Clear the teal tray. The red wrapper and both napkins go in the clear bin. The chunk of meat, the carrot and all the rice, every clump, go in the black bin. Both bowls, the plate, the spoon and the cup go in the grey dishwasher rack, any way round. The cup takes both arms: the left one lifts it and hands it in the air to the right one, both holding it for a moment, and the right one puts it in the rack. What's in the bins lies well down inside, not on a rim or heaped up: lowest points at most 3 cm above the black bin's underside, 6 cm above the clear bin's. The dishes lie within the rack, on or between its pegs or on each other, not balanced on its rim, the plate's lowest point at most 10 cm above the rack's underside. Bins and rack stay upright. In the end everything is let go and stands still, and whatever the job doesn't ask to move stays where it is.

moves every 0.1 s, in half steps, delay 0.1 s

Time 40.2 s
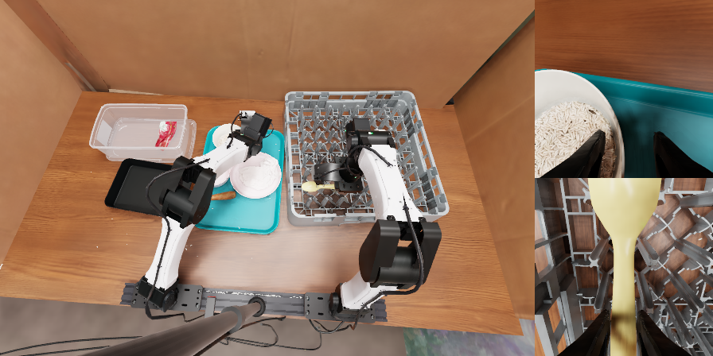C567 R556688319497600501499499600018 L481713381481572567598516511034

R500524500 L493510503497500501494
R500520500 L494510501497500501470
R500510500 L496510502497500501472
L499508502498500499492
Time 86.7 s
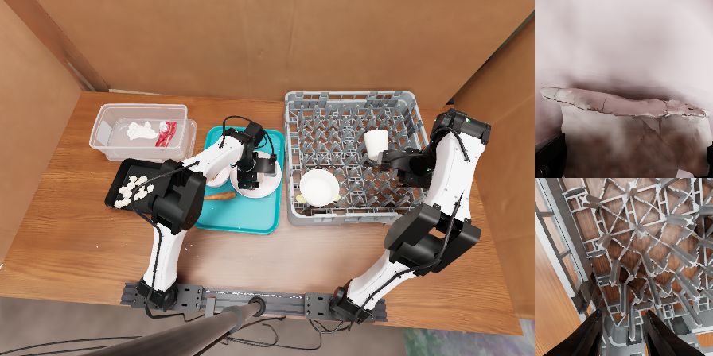C567 R598676318497600500526501596028 L489718338514599498502498400082

L494506498499500502460
L496506499
L497506498
L497506498
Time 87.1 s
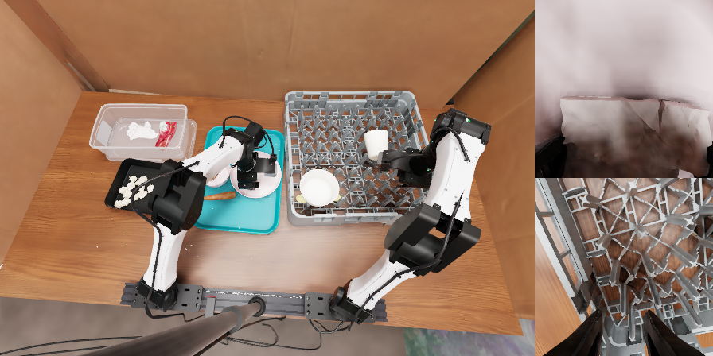C567 R598676318497600500526501596028 L489718338514599498502498400082

L497500498
L497496498
L497474498
L498454499
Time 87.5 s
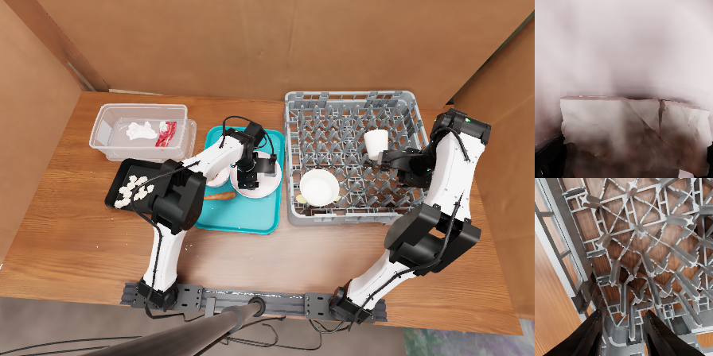C567 R598676318497600500526501596028 L489718338514599498502497400082

L499410502
L504366512506500499490
L516332530514500493460
L521358538521500490460
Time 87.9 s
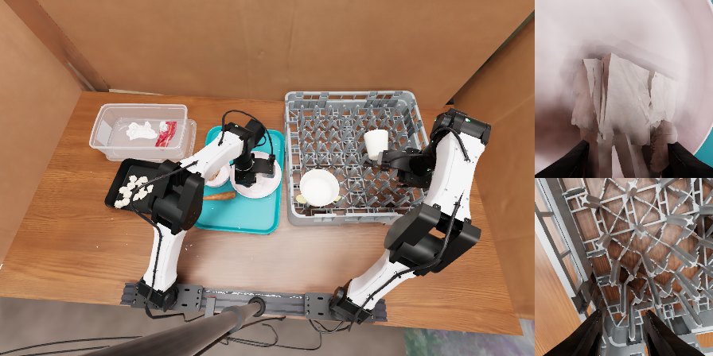C567 R598676318497600500526501596028 L486708335508599489502489401024

L517354533522498488477
L508360520515498491486
L512356525519498489486
L513394523519498489486
